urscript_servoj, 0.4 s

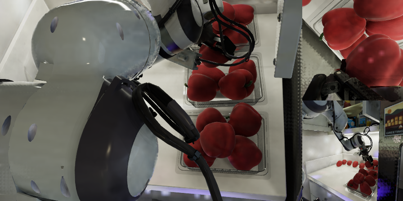R joints -12 9 -5 -122 -31 143 45, 588 -226 153, 17 -37 -91, 65 73 -18, 80. Camera -34 -200 848, 57 18 -80, 1 -98 -21
servoj([-0.2032, 0.1504, -0.0898, -2.1227, -0.5338, 2.4965, 0.7817])
rq_move(23)

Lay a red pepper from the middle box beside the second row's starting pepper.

servoj([-0.2038, 0.1596, -0.0892, -2.1078, -0.5304, 2.4912, 0.7676])
rq_move(140)
